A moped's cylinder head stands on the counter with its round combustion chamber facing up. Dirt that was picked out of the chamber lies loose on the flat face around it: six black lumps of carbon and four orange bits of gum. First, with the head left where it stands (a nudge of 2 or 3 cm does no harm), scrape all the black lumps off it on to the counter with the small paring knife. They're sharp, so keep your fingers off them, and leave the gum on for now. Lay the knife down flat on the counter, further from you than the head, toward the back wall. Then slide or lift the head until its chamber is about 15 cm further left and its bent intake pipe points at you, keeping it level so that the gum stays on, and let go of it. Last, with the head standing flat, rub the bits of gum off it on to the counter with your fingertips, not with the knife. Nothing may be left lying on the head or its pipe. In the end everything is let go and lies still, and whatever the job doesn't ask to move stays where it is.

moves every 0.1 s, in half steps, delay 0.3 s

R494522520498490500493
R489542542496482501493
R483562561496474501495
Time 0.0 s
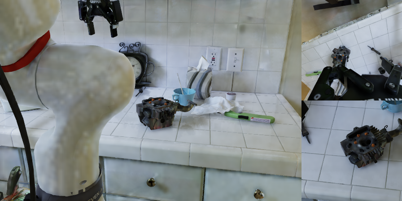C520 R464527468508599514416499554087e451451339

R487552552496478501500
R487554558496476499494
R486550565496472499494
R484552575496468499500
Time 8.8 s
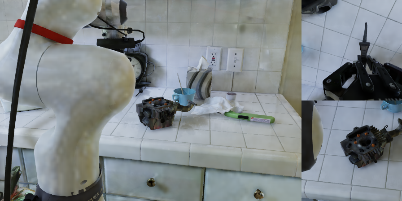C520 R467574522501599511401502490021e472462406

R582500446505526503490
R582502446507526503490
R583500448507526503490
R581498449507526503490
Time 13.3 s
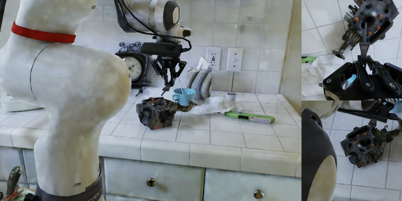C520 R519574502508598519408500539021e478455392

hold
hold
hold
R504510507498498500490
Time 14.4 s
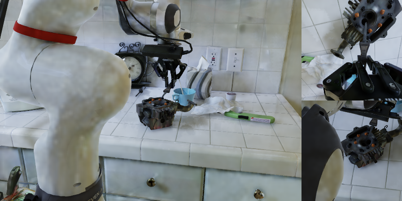C520 R519577504507598519408500538021e480457395

R512510499
R512506499
R510504498
R508502498
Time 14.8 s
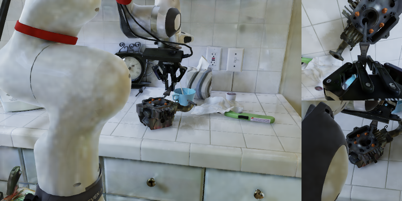C520 R520580504507598518408499538021e481458396

R506500501
R508502498
R512502497
R511504495
R509502496
R507502496
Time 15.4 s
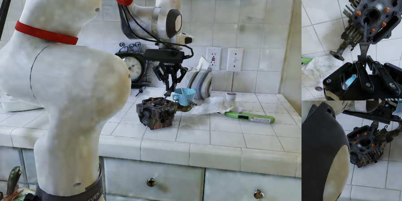C520 R520580504507598518408499538021e481458397

R505502497
R503502497
R503502497
R503502497
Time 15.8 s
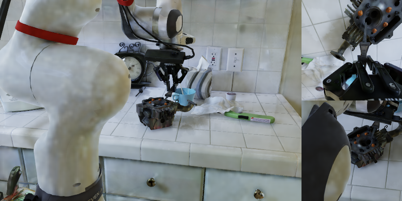C520 R521581504507598519408499538021e482458397

R503500497
R503500495
R503500495
R501500496
hold
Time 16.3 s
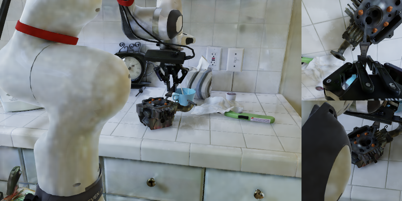C520 R521581504507598519407500538021e482458397

hold
hold
hold
hold
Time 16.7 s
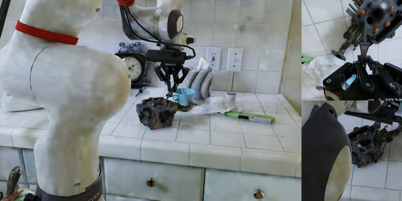C520 R522581504508598519407500538021e482458397

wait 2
R503508497
R507516494
R512514491
R516510490
R522508487
R527506484
R529508483
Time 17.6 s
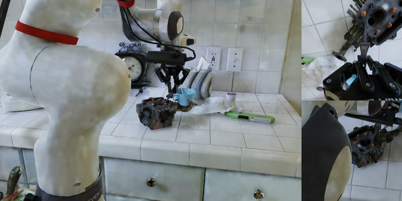C520 R522582503508598519407500538021e482458397

R531512483
R531514483
R531516483
R529514485
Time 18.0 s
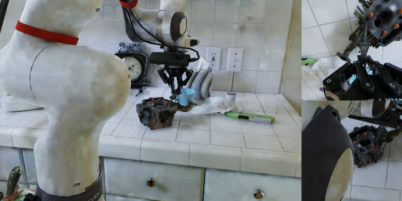C520 R526582501509598519408501538021e483458396

R530512487
R521482493
R514454497
R488448509503486505490
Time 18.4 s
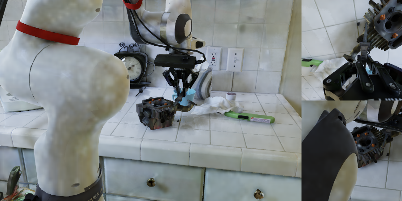C520 R531584498509598518407502538021e484458396

R464446514503472505490
R442462517499460506490
R430478518499454506490
R428490517497450507490
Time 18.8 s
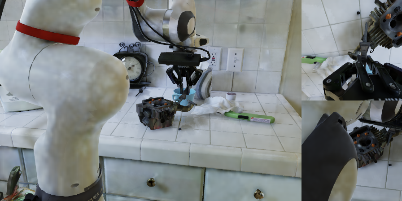C520 R533580498510597520406502535021e483458394

R427496515497448507490
R429498514497448507490
R431498514499448506490
R430498516499448506490
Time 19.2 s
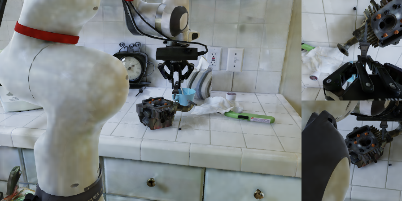C520 R524577502505597522401502512021e482456393

R430500516500448508490
R430500518498448509490
R431500520498448509490
R432500524500448508490
